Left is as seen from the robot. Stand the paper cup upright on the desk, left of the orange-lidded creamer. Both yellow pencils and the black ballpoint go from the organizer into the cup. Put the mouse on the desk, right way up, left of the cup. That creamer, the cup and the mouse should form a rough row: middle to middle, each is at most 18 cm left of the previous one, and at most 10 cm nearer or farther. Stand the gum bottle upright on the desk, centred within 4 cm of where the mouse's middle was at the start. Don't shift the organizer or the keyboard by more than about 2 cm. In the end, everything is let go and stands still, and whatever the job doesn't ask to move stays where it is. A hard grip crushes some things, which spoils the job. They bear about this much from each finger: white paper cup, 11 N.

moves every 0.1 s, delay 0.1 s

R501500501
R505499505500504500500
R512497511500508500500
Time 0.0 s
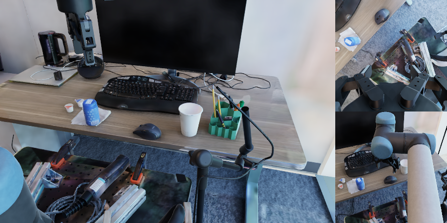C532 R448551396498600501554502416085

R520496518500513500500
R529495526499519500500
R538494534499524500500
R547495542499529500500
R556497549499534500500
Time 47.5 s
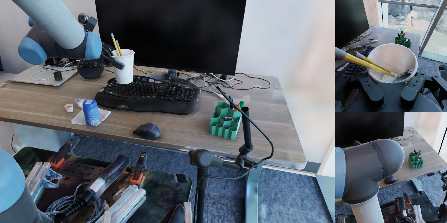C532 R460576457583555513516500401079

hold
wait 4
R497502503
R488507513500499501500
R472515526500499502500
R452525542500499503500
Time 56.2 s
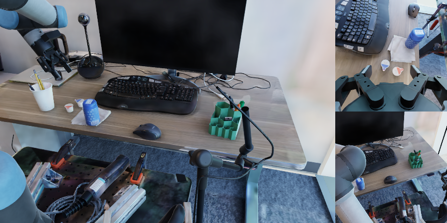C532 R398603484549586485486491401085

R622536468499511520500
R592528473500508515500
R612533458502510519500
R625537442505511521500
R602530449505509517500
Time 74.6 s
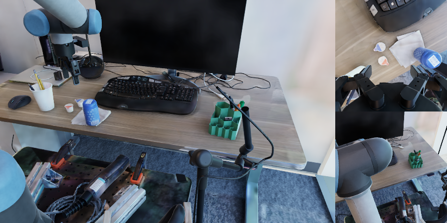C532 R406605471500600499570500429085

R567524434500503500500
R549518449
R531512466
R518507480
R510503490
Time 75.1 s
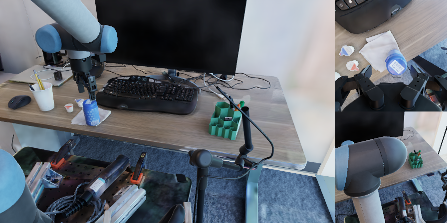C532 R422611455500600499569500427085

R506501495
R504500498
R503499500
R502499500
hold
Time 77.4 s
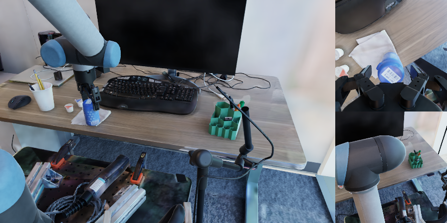C532 R424620453500600500568500427085

R498504499500500500460
R499503499
R499502499500500500460
R500500500500500500460
R500500500500500500460
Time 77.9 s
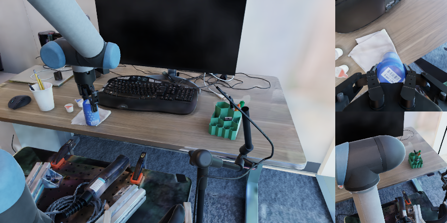C532 R423621453500600500568500427051

R500500500500500500460
R500500500500500500460
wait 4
R500491499
R500483499
R500474499
R500466500
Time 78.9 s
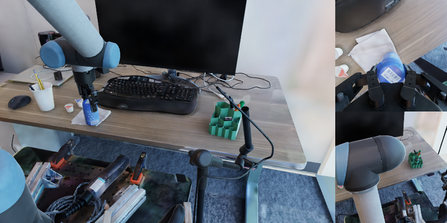C532 R423620453500600500568500427051

R501471501
R501477502
R501485502
R501490502
R501492502
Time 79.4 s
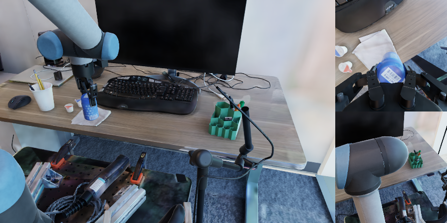C532 R423614453500600499568500427051

R501494502
R501495502
R501496502
R501498501
hold
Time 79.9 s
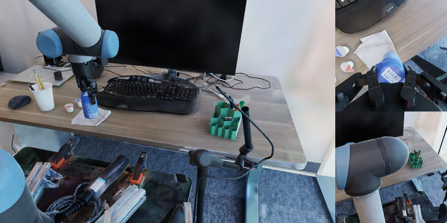C532 R423612453500600500568500427051

hold
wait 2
R514503498500503500490
R548506493500510500490
R594512483500520500490
R636517468500529501490
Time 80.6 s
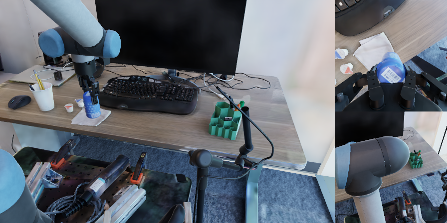C532 R430613453500600500565500424051

R618514470500525501490
R630516456500529501490
R594512464499521500490
R595513457499522500490
R579511460499519500490
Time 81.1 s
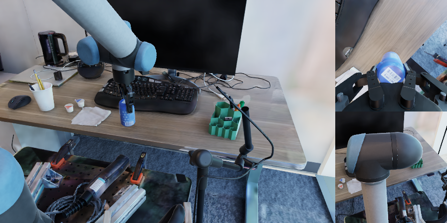C532 R466617443500600500542500409051

R557509469500514500490
R537507478500509500490
R519505487500505500490
R509504493
R503503496
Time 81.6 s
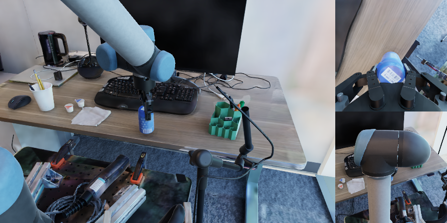C532 R480618436500600500531500405051

R501503498
R500502499
R499502499
hold
hold
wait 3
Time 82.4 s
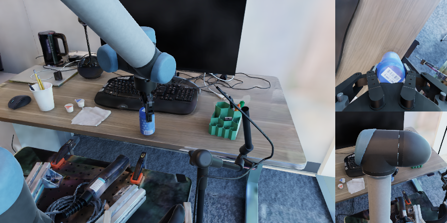C532 R480619436500600500531500405051

hold
R500503501
R500507501
R500507501
R500506500
R500504500500500500534
R500502500500500500534
R500501500500500500534
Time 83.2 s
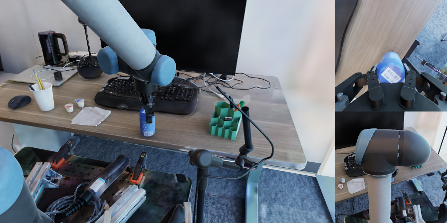C532 R480621436500600500531500405051

R500500500500500500534
R500500500500500500533
R500500500500500500518
hold
hold
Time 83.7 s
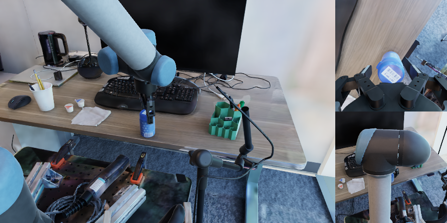C532 R480621436500600500531500405085

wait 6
R500489500
R500478500
R500461500
R500448501
R500445501
R500446501
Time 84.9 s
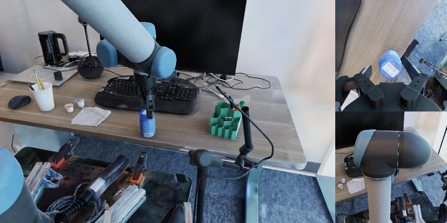C532 R480612435500600500530500405085

R500459501
R500472501
R500483501
R501490501
R501494501
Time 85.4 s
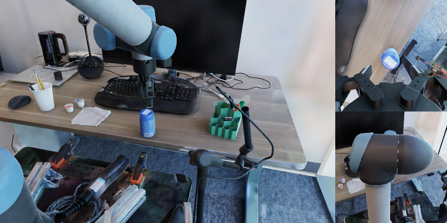C532 R480603435500600500530500405085

R501498501
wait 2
R500502500
R500502500
R500503500
R499503500
R499503500
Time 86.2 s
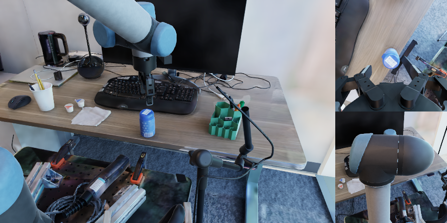C532 R481602436500600500530500405085

R499502499
hold
hold
hold
hold
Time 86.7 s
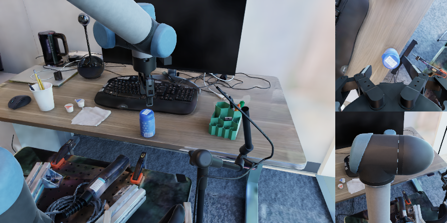C532 R480602436500600500531500405085

hold
hold
hold
hold
hold
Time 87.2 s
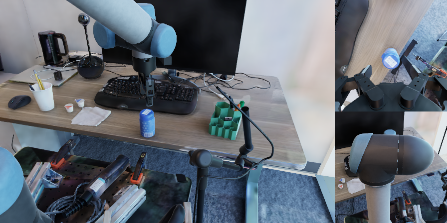C532 R480602436500600500531500405085

hold
hold
hold
hold
hold
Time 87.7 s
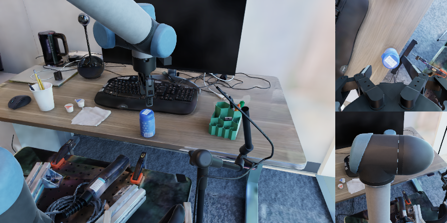C532 R480602436500600500531500405085

done
